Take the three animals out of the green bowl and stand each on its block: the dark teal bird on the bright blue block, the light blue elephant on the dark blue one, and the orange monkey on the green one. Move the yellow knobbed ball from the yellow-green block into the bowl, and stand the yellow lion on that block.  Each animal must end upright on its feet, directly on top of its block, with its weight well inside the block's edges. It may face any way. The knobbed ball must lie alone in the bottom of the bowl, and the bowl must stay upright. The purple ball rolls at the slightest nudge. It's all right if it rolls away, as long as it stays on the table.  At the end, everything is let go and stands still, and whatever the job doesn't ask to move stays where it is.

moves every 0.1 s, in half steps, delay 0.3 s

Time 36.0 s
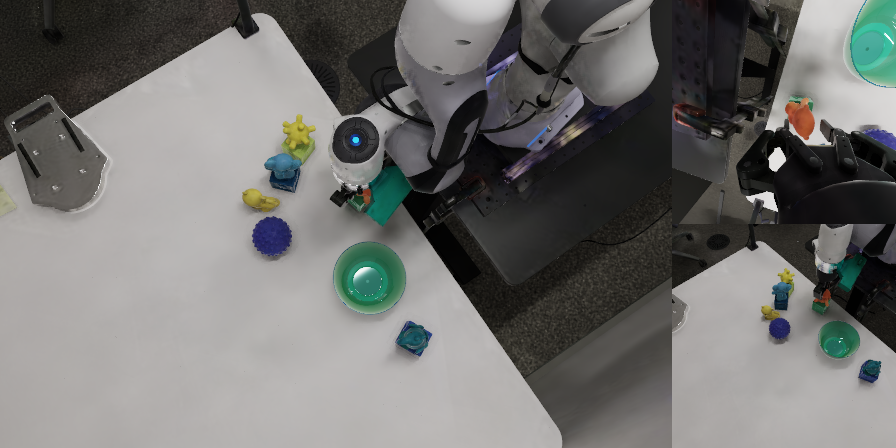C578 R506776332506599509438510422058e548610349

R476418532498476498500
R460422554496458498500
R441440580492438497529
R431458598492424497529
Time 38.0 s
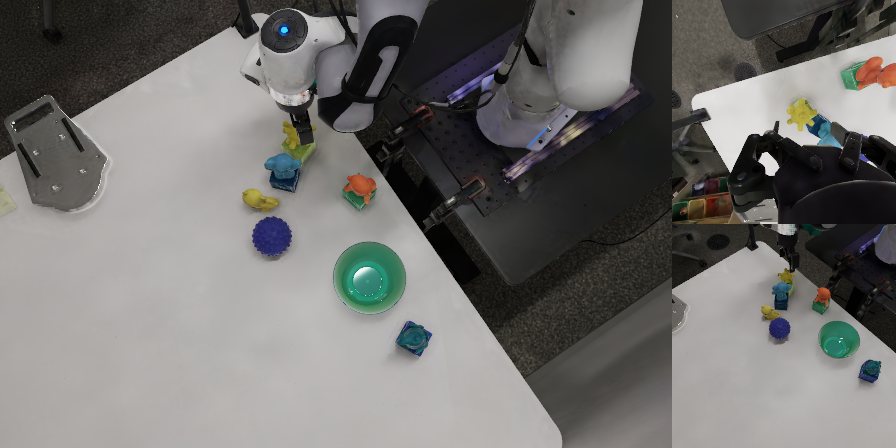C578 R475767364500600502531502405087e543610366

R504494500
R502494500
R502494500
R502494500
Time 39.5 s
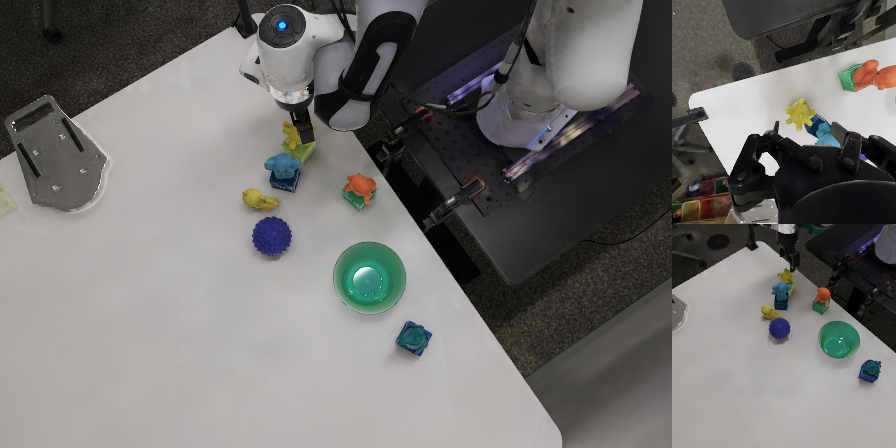C578 R475766363501600500533500406087e544610367

hold
R500512500
R500522498
R500548496
R498572496
R494586496
R492590495
R488580497
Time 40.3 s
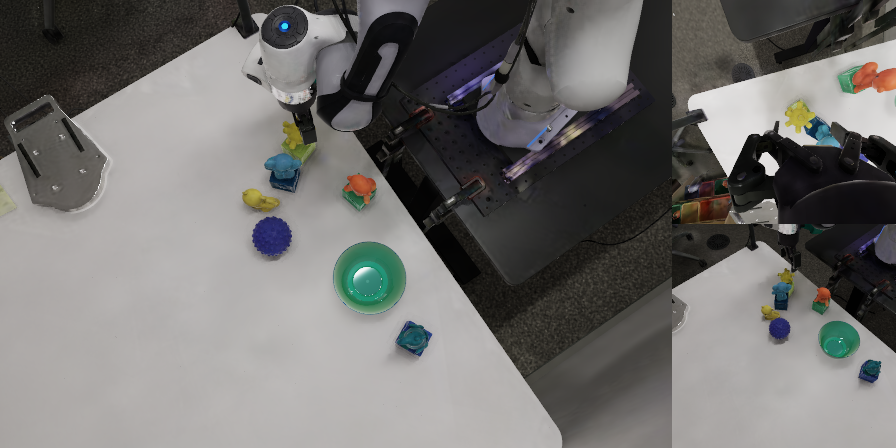C578 R477767363501600500533500406087e543611367

R482568499
R478556501
R478546501
R480540501
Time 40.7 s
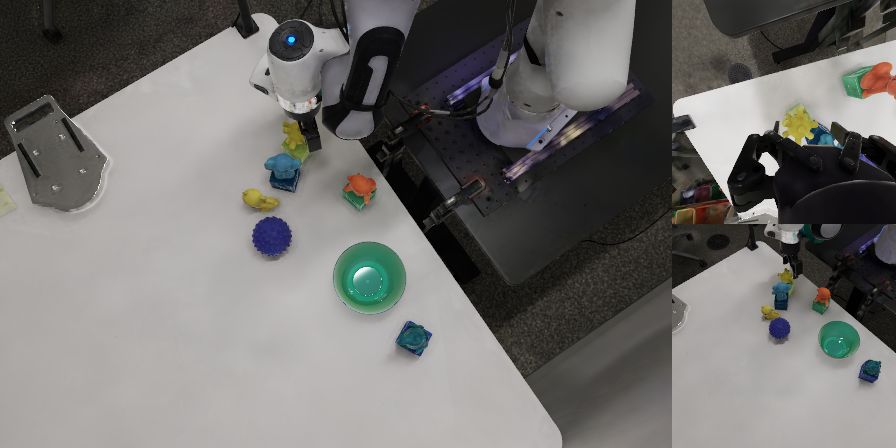C578 R478777363502600499533499406087e536615367

R482536501
R484530501
R484526501
R484522501
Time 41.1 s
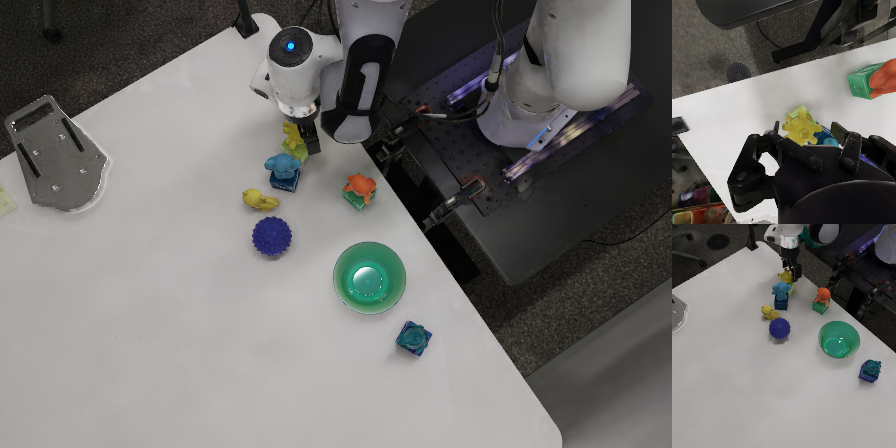C578 R478781363502600499533499405087e532618367

R484520501
R484520501502500504460
R484522501502500504460
R488520501502500502460
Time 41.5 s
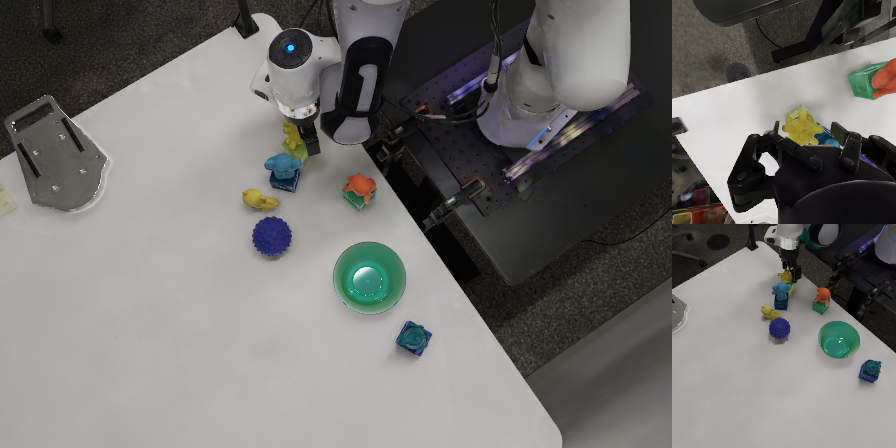C578 R478782363502600499533499405087e531619367

R492516499502500500460
R494510500502500500460
R496504500500500500460
R496492500500500500460
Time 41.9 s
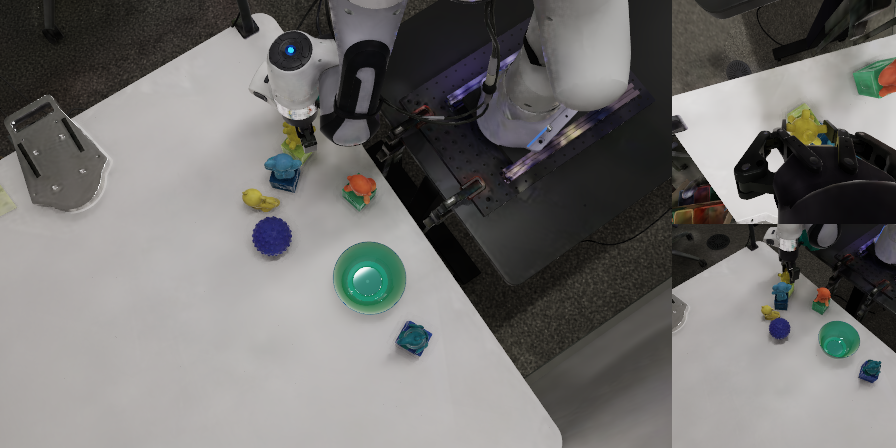C578 R476784363500600500533499406066e529621367

R496480500500500500460
R496448500
R496418500
R498388500
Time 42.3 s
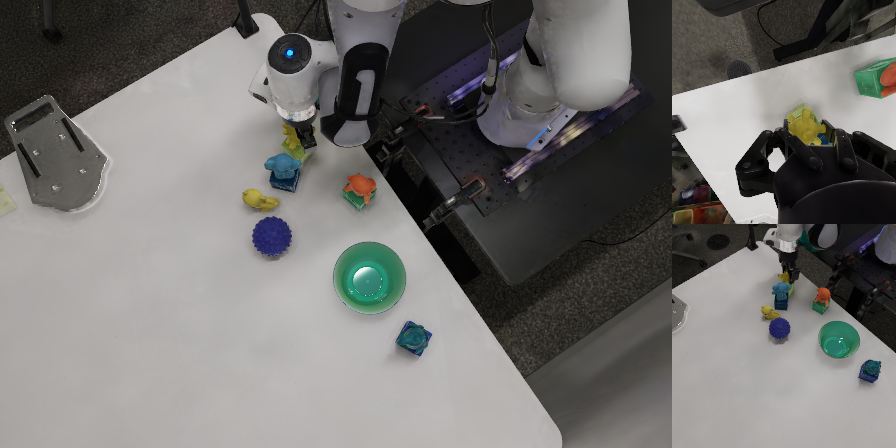C578 R476784363500600500533500406061e529621366

R508368499
R523360489
R538362478
R564382440498504498490
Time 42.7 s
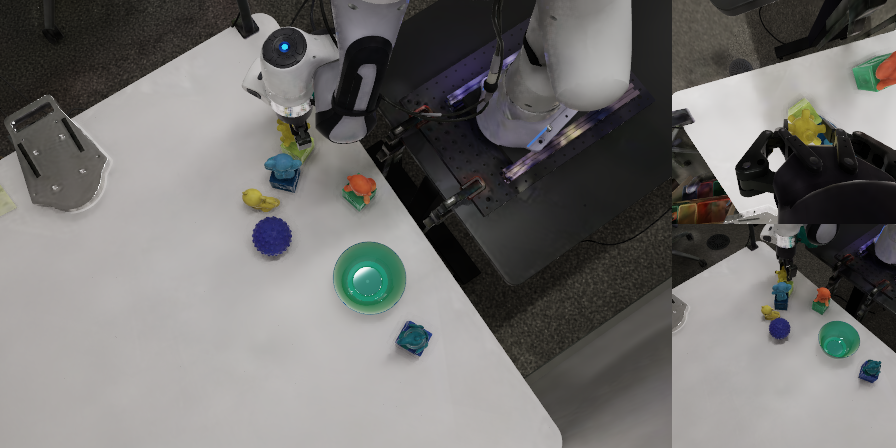C578 R473778363499600501533501406061e533617366

R584400405498506498490
R605428369498506496490
R616448347498508496490
R619470341498510496490
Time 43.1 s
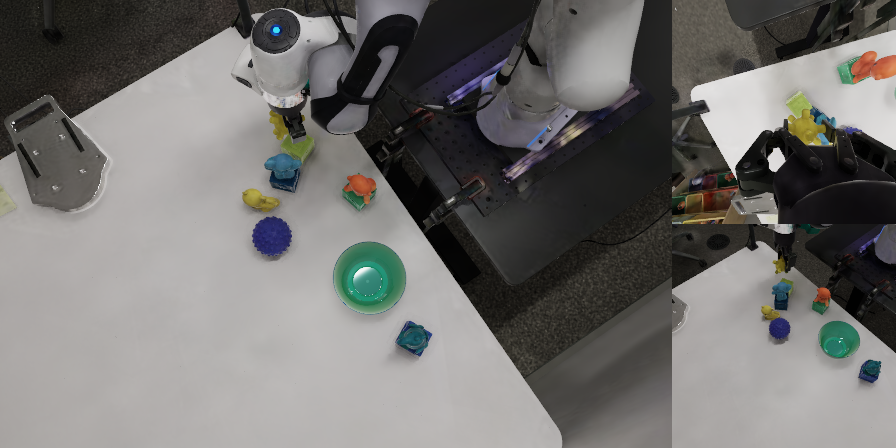C578 R472762359498600501533502406061e546609365

R616484345498510496490
R612500351500510496490
R606510355500512498490
R600524358500512500490
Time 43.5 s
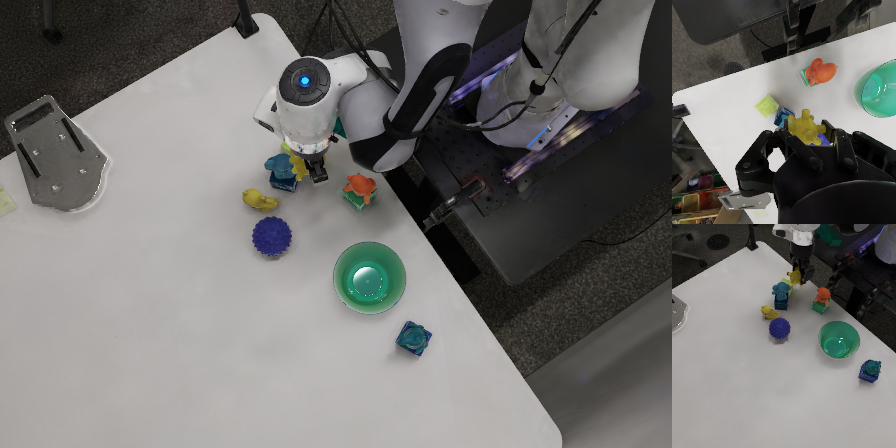C578 R483757338499600500530501405061e556605361

R593538360500510500490
R585554369500510498490
R574564377500508498490
R555566397500508498490
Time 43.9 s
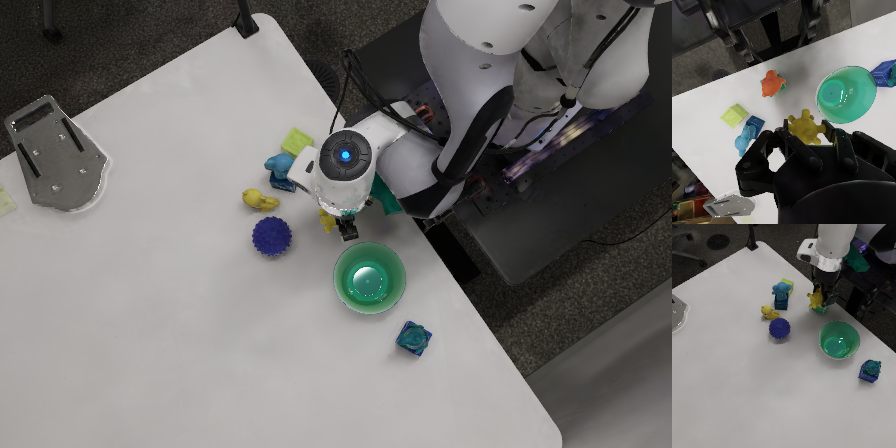C578 R499759310499600500525500403061e557605353

R539566418500508498490
R521554449502506498490
R510540471
R501520488
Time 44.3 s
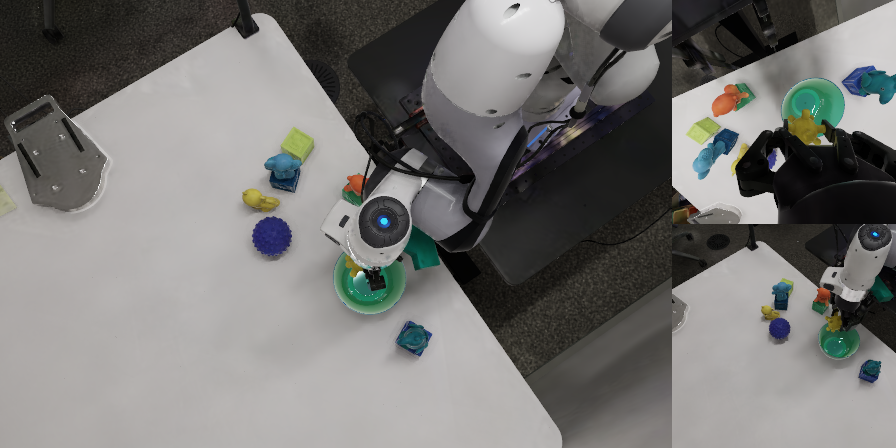C578 R511768290500600499521500402061e552610343

R498504500
R498494506
R499490508
R501488508
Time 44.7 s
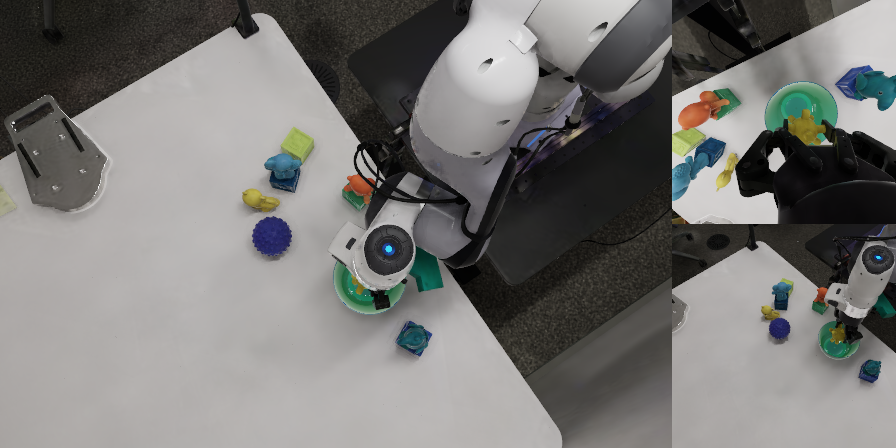C578 R513775284501600500519500402061e548615336

R501490508
R503490508
R504490506
R504490506
R504490506
R503492508
R505494508
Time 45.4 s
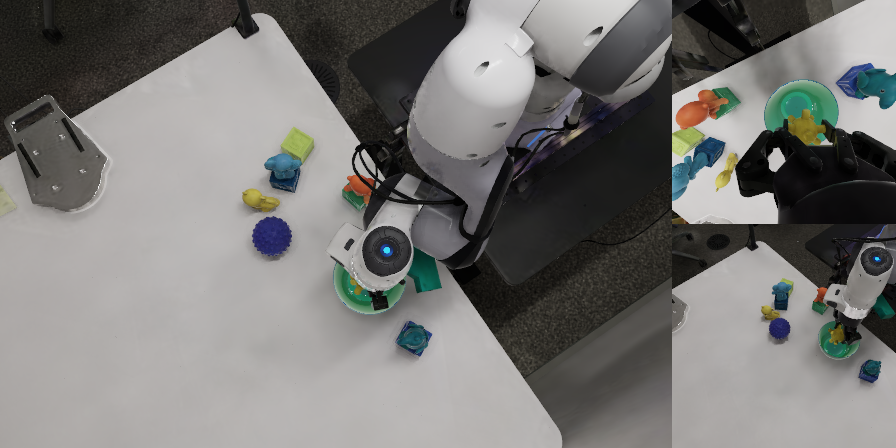C578 R513775284500600500519500402061e547616335

R504496506
R502498504
hold
hold
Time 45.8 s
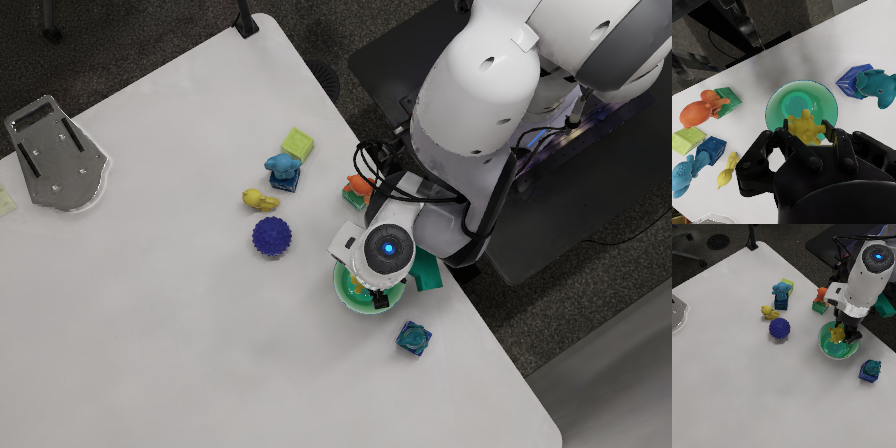C578 R513774285500600500519500402061e548615336

hold
hold
R500512498
R500520498
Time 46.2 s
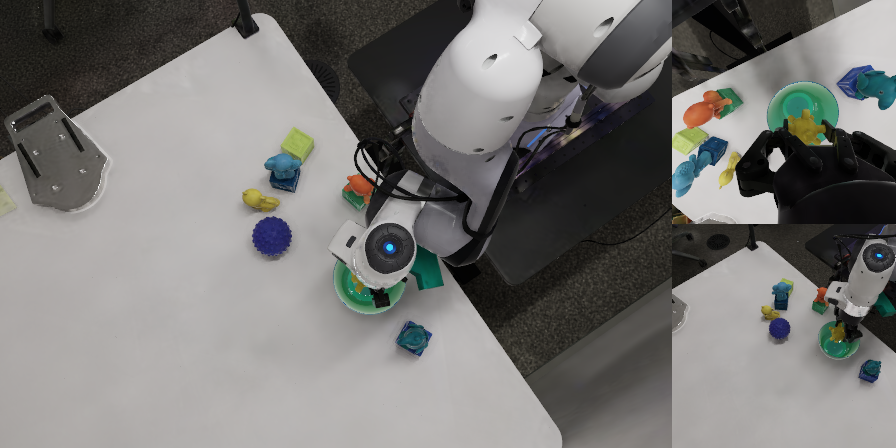C578 R513774285500600500519500402061e548615336

R502548498
R504576496
R503596492
R499606488
R493598484
R491588483
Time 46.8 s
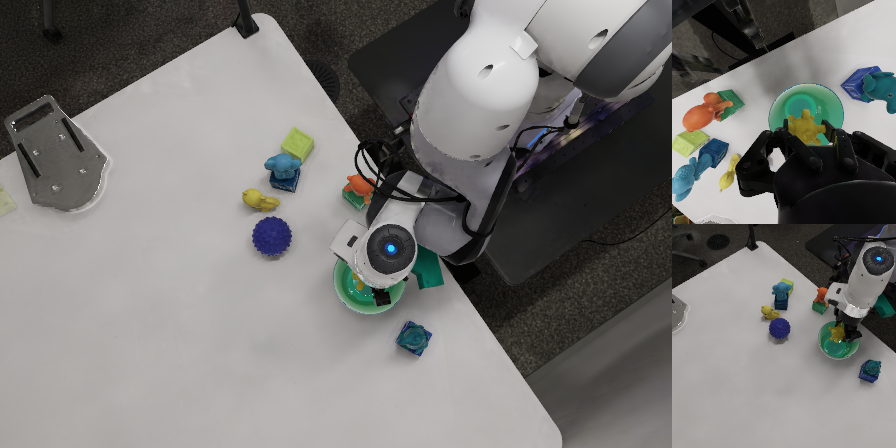C578 R514778287500600502519502402061e547617334

R489570483
R489556483
R491540485
R491528485
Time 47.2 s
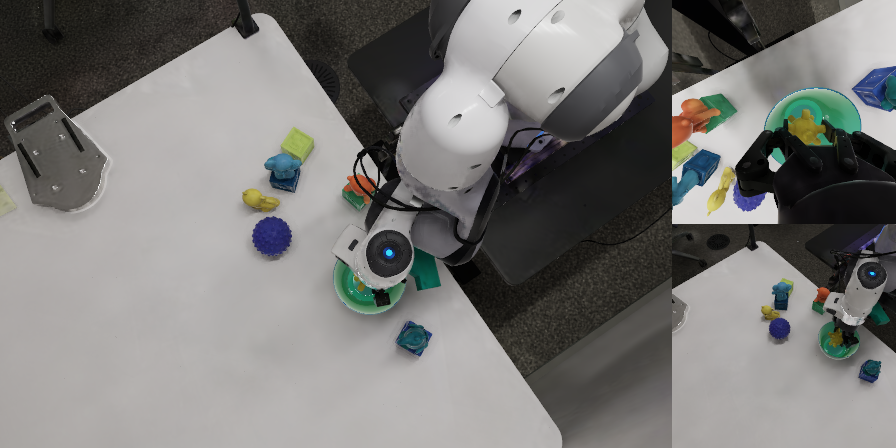C578 R515789287501600502519502402061e543624327

R493520487496500502514
R495516488496500502512
R495516490496500502512
R495516490496500502507
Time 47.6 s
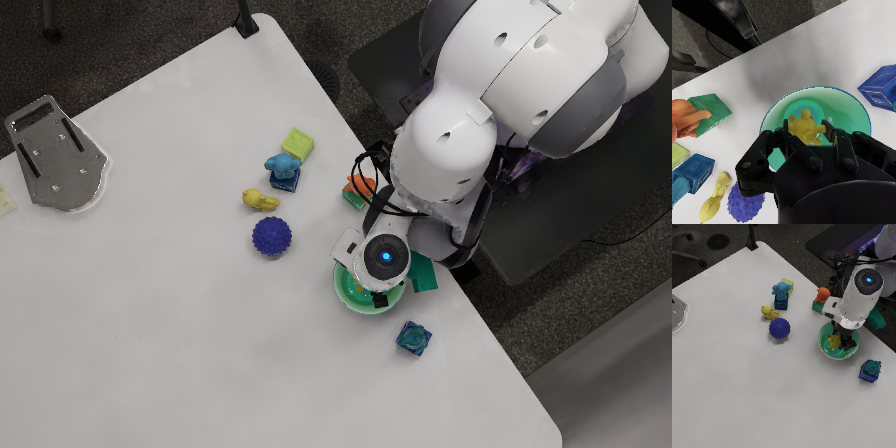C578 R514792286501600502519502402061e541627324

R497504492
R498490496
R498456498
R500424498
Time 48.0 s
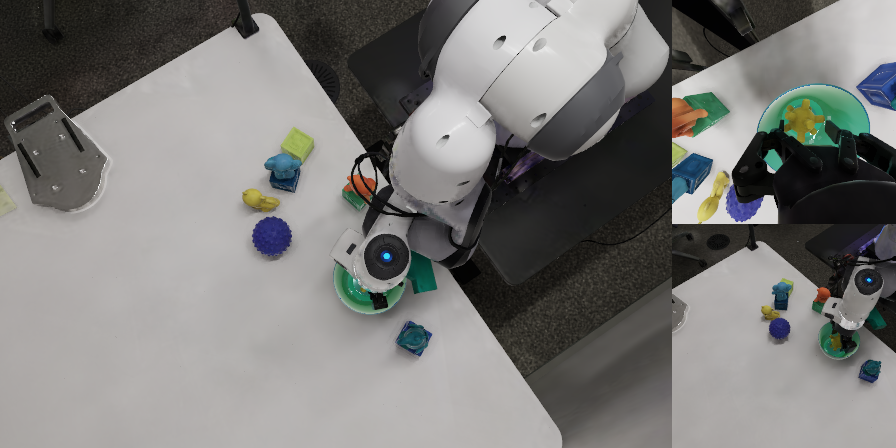C578 R514793286500600501519501402073e541628324

R502394500
R507374509
R500350524502502494486
R492334538502504494486
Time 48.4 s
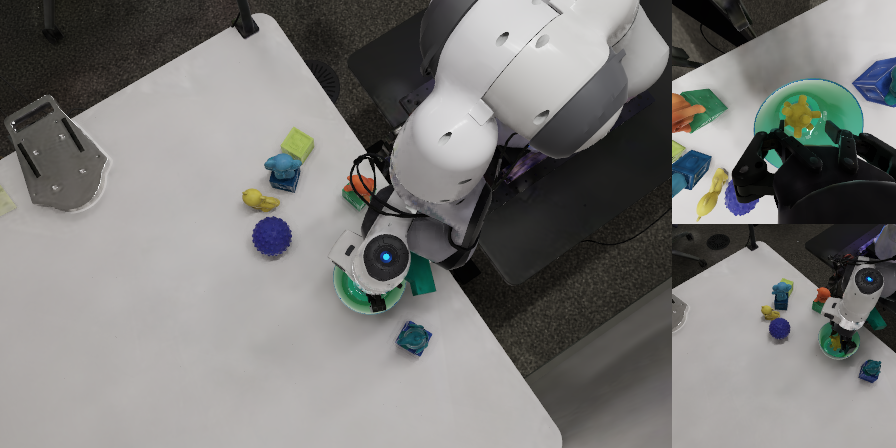C578 R512790283499600500519500402073e542626325

R460332561503506490489
R434338584503510490500
R407368602501512488500
R391398609501512486500
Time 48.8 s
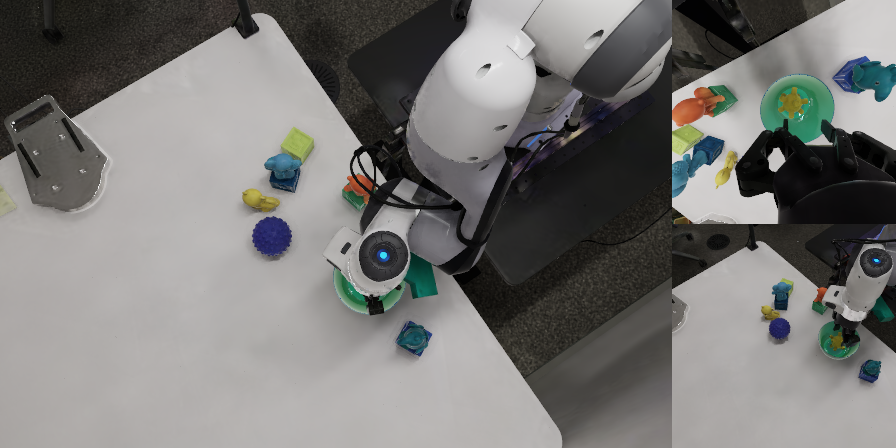C578 R510772282500600500516500401060e548615336

R381438608499512484500
R371466604499512482500
R367498597497514482500
R364522591497514480500
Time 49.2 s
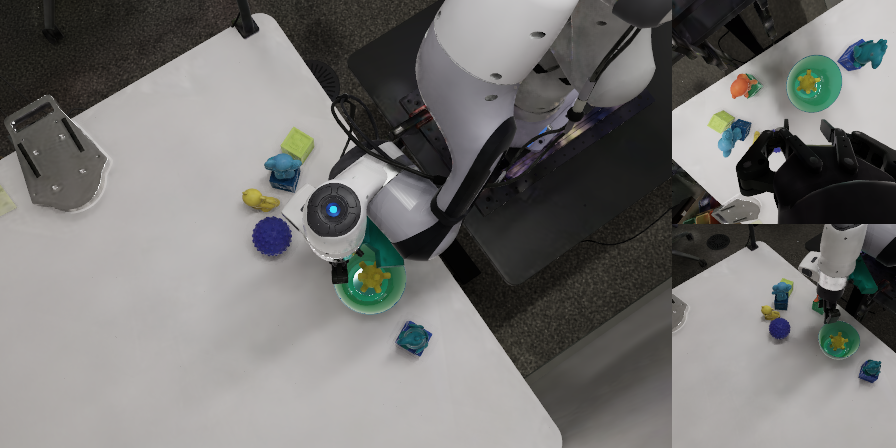C578 R494753296503600501508500400059e556607349

R364554583495514480500
R365576577495514480500
R377596566493512480500
R388608555493512480500
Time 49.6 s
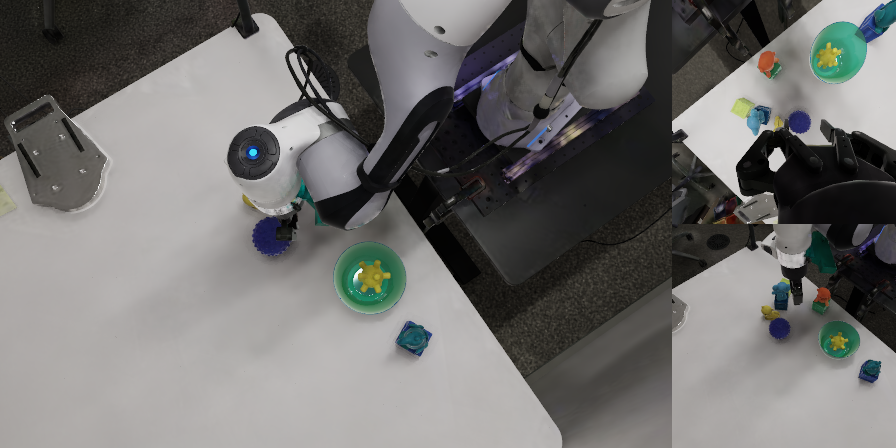C578 R476749311508600501499501400059e550608353

R411604536493510482500
R430598523493508486500
R455574509493504487500
R472550500493500489500
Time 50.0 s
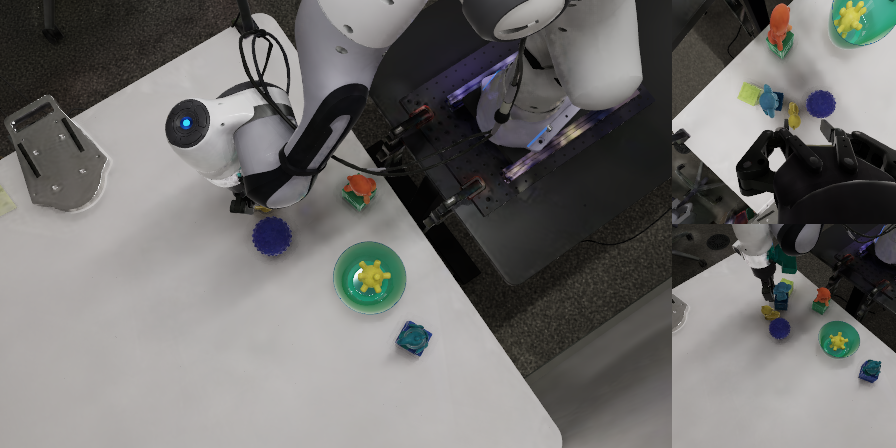C578 R455762326515599501489503401059e532620354

R484524493493498491500
R493506491490498493500
R498496494490498493500
R504492494492498493500
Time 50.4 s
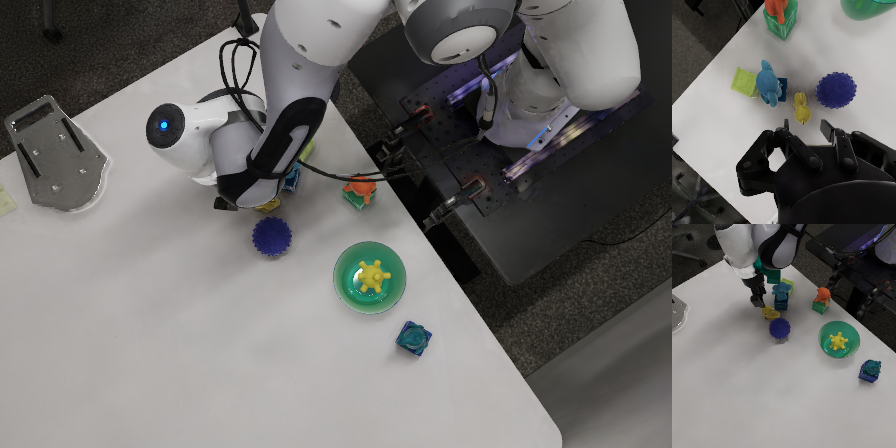C578 R448775330518598501485504401059e522631354

R506494496492498493500
R506494496492498493500
R506496496492498495500
R504498496494498496500
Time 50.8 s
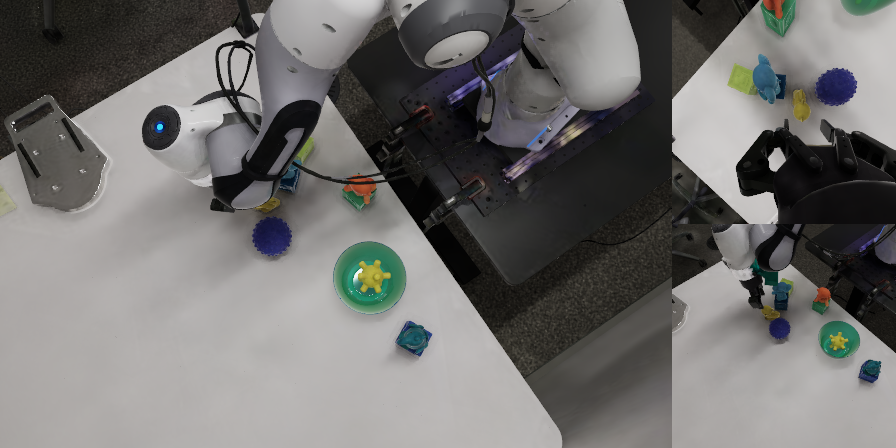C578 R446775329518598500485503401059e520632353

R504498496
R502500494
R500500494
hold
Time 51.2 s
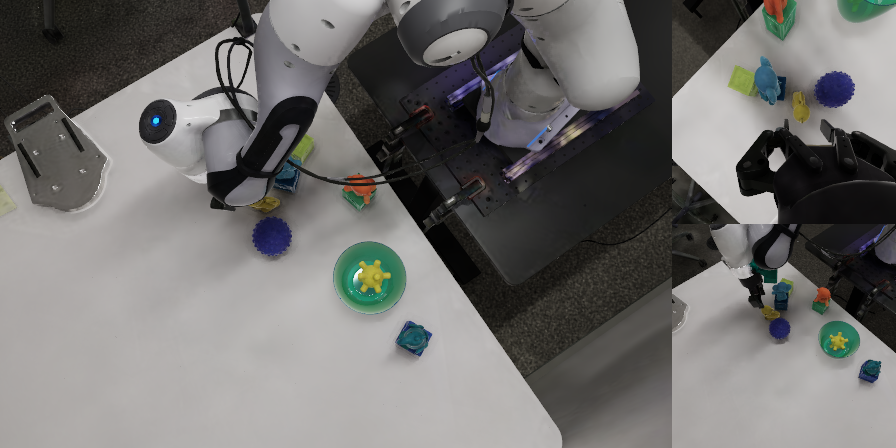C578 R447775329521598498486501401059e520632354

hold
hold
hold
hold
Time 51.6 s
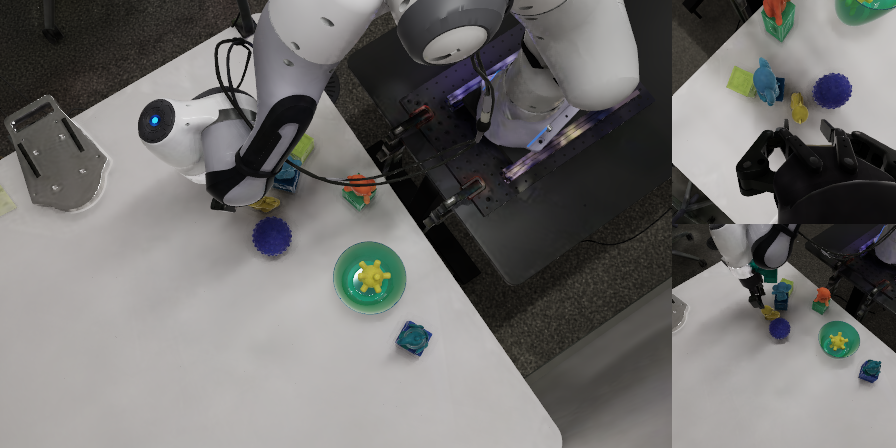C578 R447774329521598497486500401059e520632355

R502514500
R504524498
R508548497
R511566493500498502500
R507568492
R505564492
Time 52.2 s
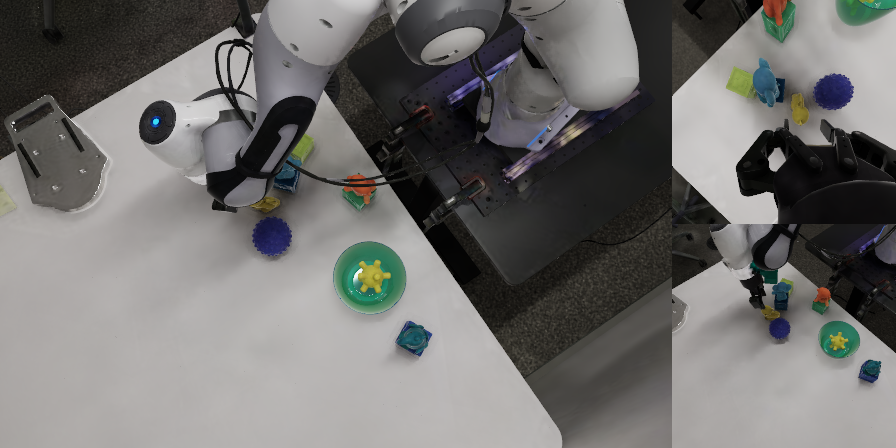C578 R448776329522597497486500401059e519633354

R500550494
R496538496502498506500
R494526496502498506500
R494520496502498506500
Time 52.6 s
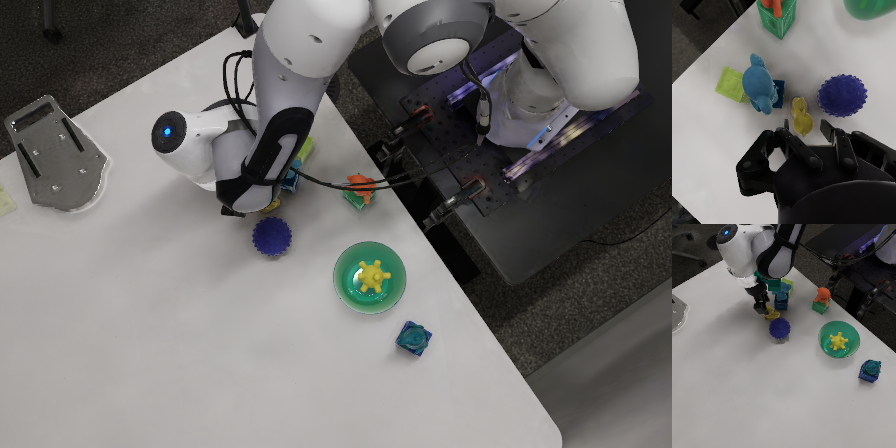C578 R451785328523597497486500401059e516638354

R494512496502498506500
R494508498502498506500
R492504497502498506500
R492504497502498506500
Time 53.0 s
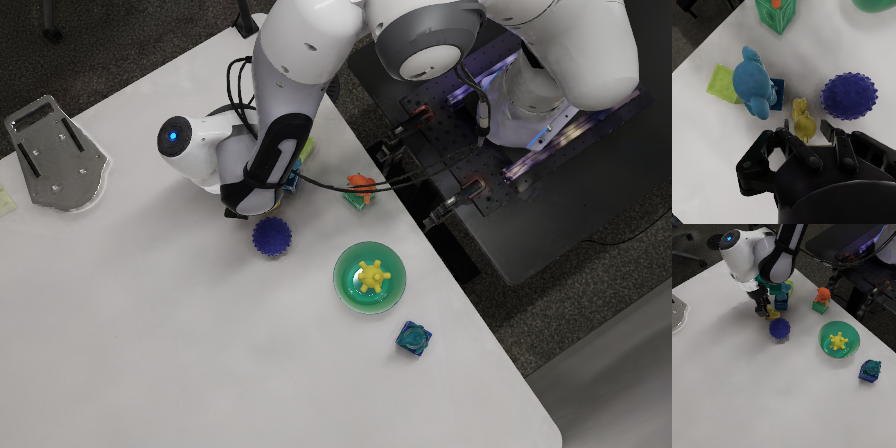C578 R451789328523597497486500401059e515640353

R494504498502498506460
R494506498502498506460
R498506498502498504460
R500504500502498502460
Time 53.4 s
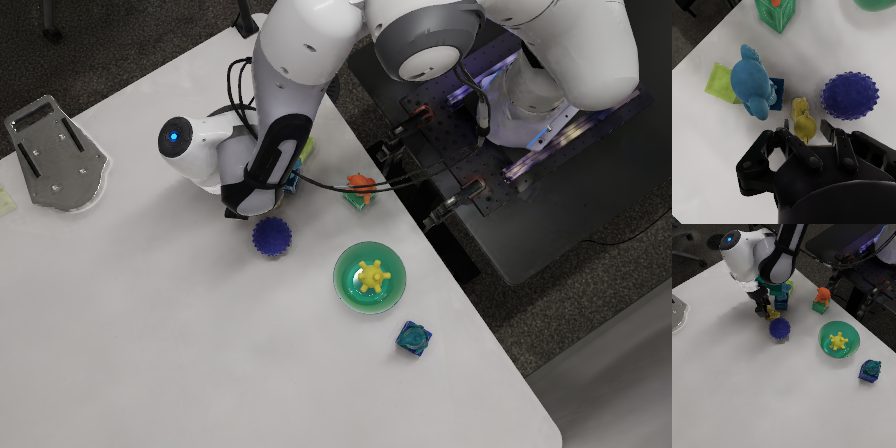C578 R451790328523597496486500401058e515641353

R502502504502498502462
R502502504502498502466
R502488504502498502466
R502476504502500502466
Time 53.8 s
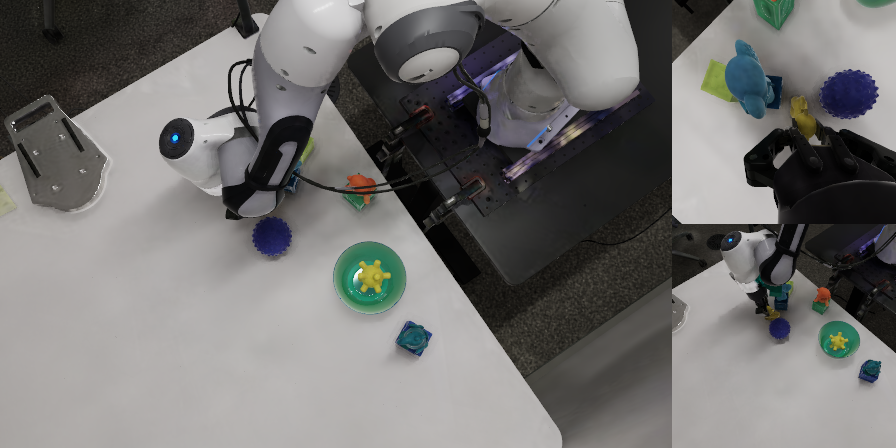C578 R450790327522598496487499401033e515641353

R502442504
R502410504
R506380506
R515362509
R523344514502504496490
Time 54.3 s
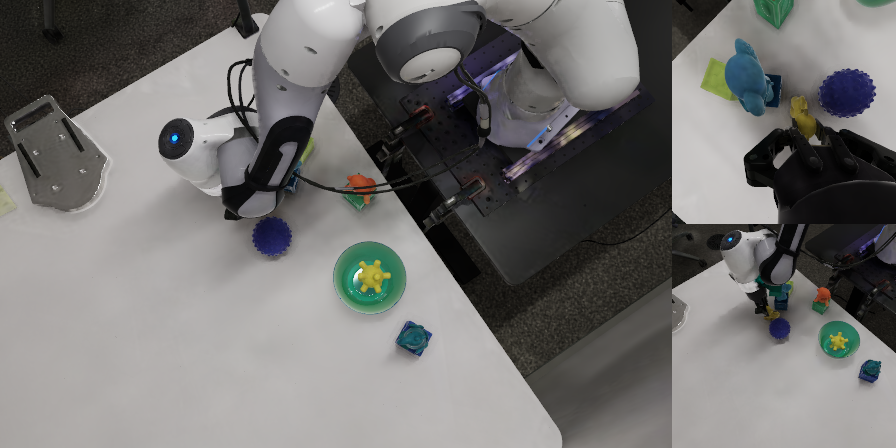C578 R449789326520598496487499401033e516639353

R531334516502510496490
R546326537502522494490
R558322556502534494490
R579352585502540494490
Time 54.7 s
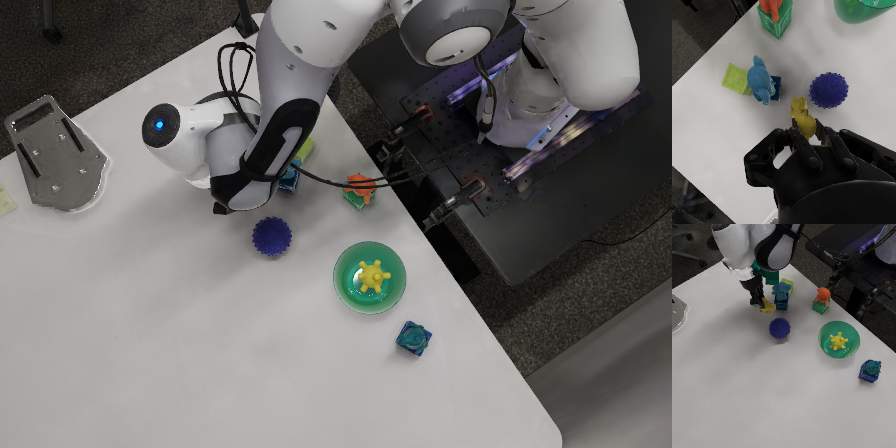C578 R447772326519598496488499401033e522630354

R593386604500542496490
R608454623500544496490
R616508632500546496490
R604566619500548498490
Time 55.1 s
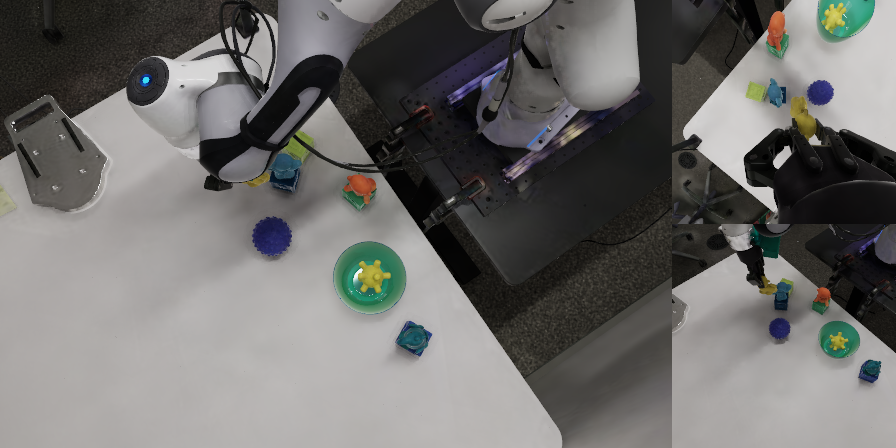C578 R449752331519598495478499403033e533619357

R591602602500548498490
R569608571500542498490
R549604547500536498490
R526578524500528500490
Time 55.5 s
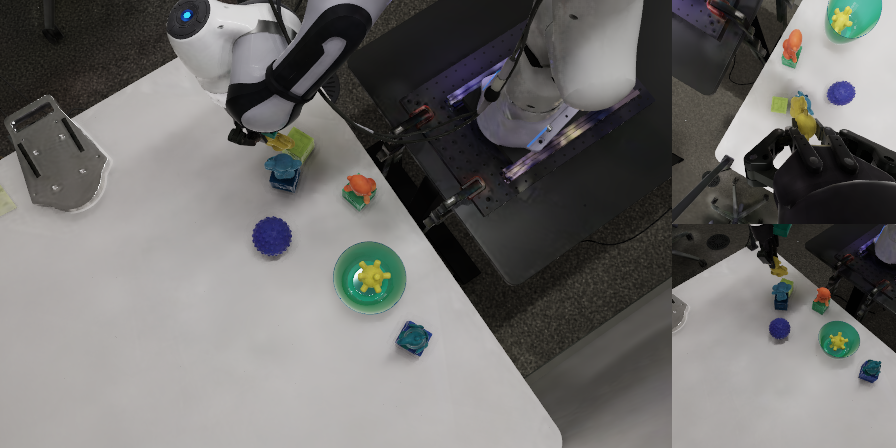C578 R463752352518598491456500410033e542611363

R513556511500520500490
R506528504500514500490
R502508502500510500490
R500496500500510500490
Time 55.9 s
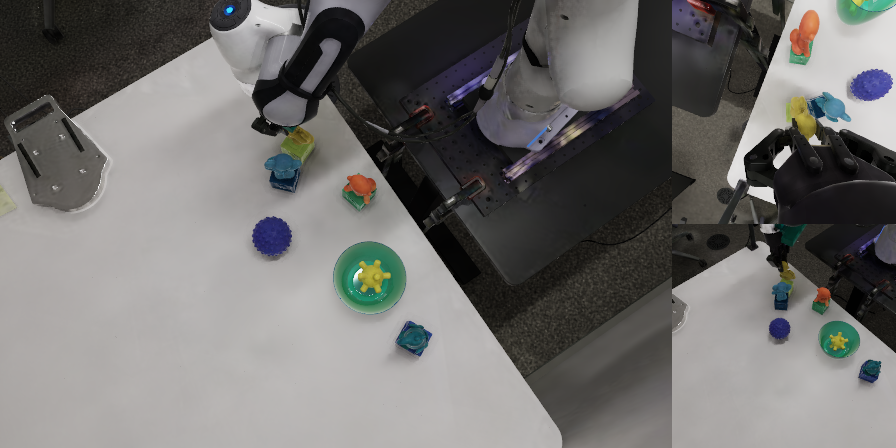C578 R471766360517598489444500417033e538614365

R500492500498508500490
R500492498498508500490
R502492498498508500490
R502492498498506500490
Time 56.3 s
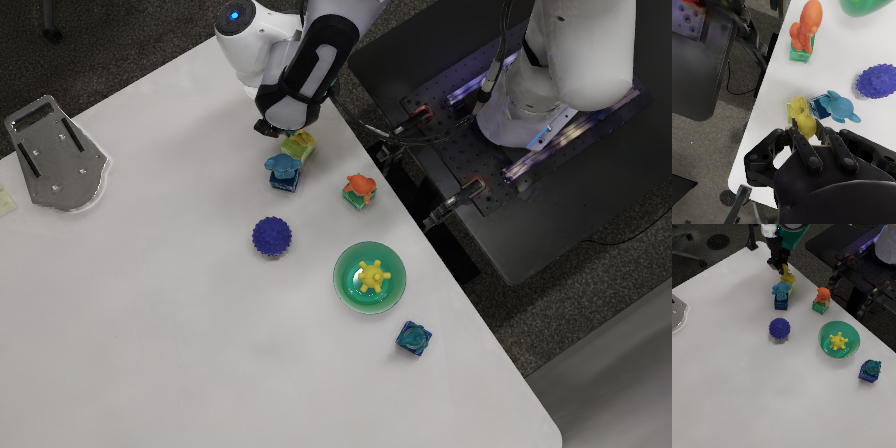C578 R471770361517598489442501419033e535616365

R502492498
R502492496
R502494496
R504494496
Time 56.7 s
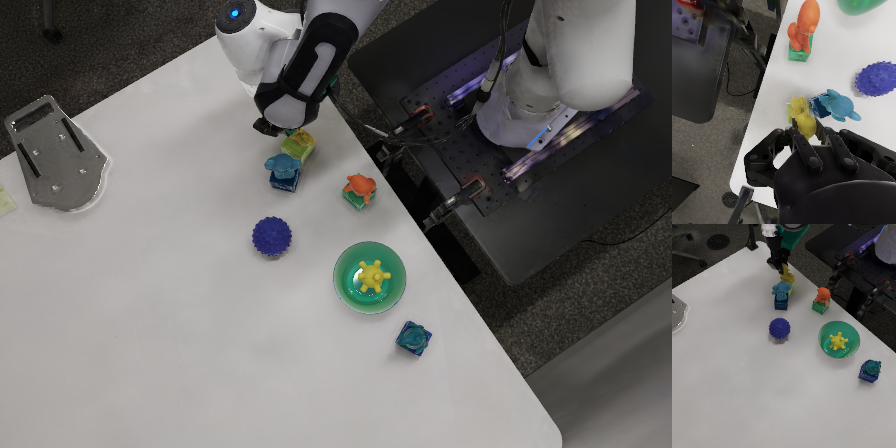C578 R471770361517598488440500420033e535616365

R504498498
R506498500
R506500500
hold
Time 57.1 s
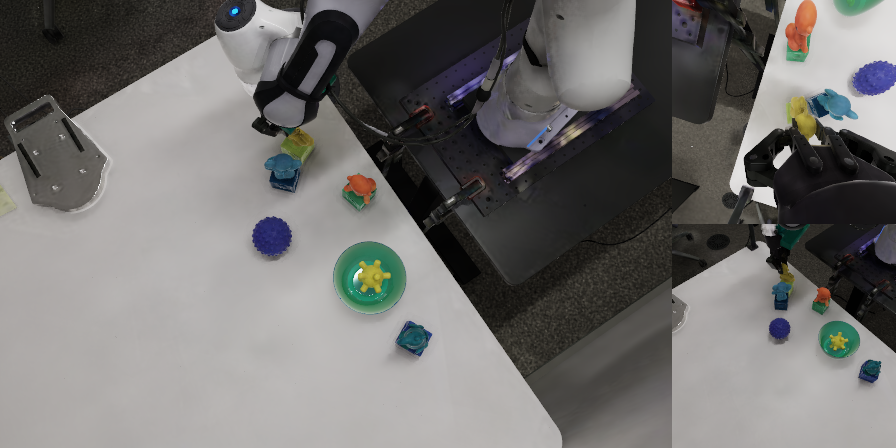C578 R471769361516598487439500421033e536615366

hold
hold
hold
hold
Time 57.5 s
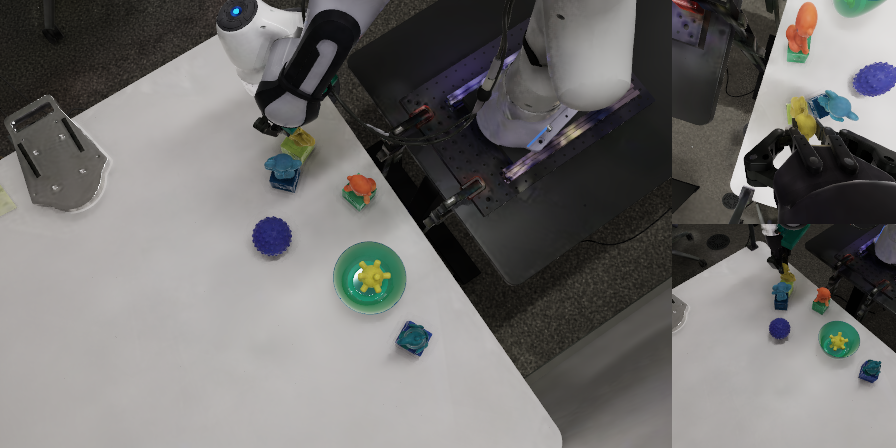C578 R471769361516598487439500421033e536615366

R498508502498500500490
R498516502494500500490
R498524504490500499490
R497534508486498499490
R495540508490496499490
R493544508494494500490
R490540501496494500490
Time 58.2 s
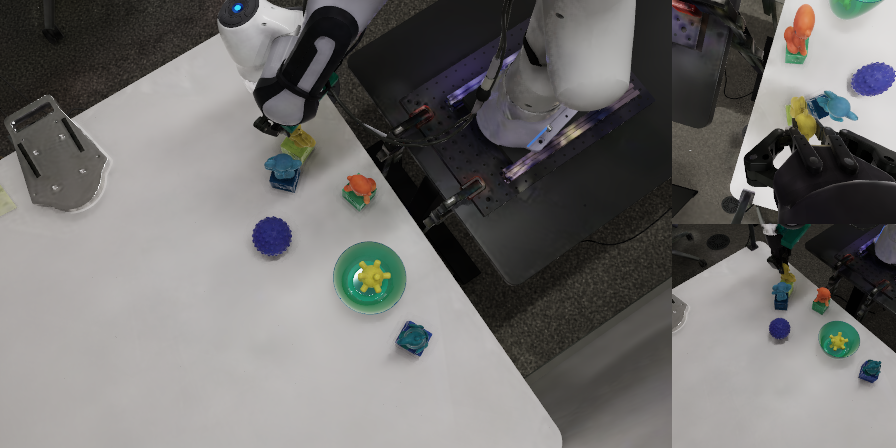C578 R472770360516597484437498422033e536615367

R484536499
R482532499
R480528501
R480526503
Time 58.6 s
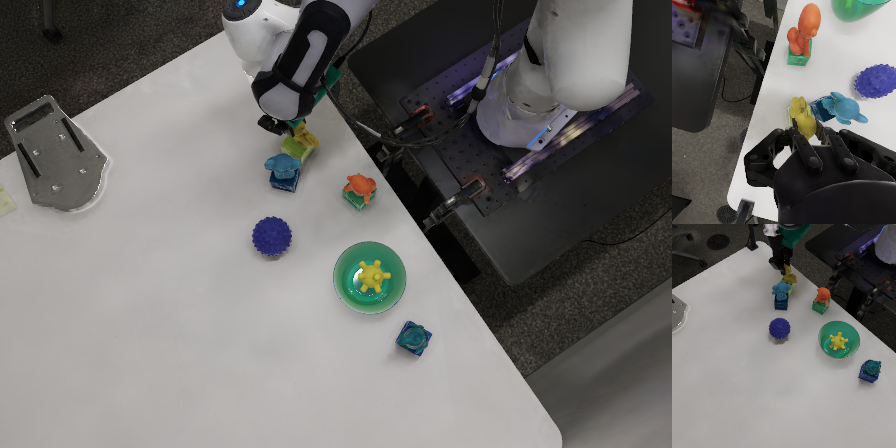C578 R474773361518597481438496422033e534617369

R482522503
R482522503
R482520503
R482520503
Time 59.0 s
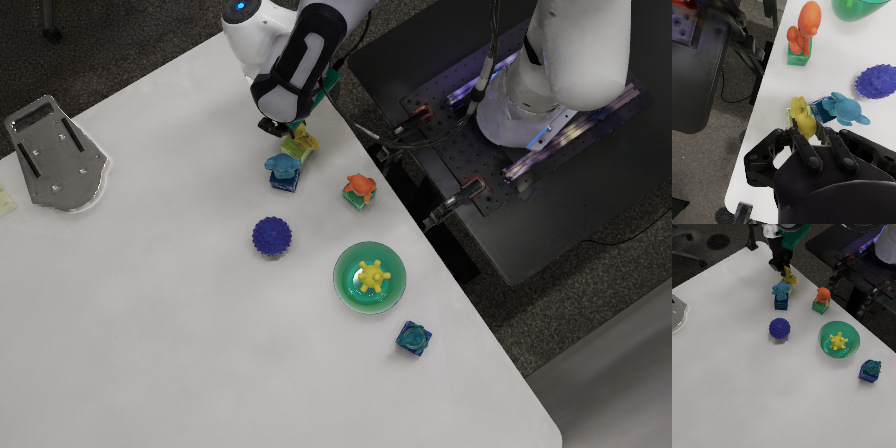C578 R474774361518596481438496422033e533618369

R486518503
R490514501500498502524
R494506502500500500524
R498500500500500500524
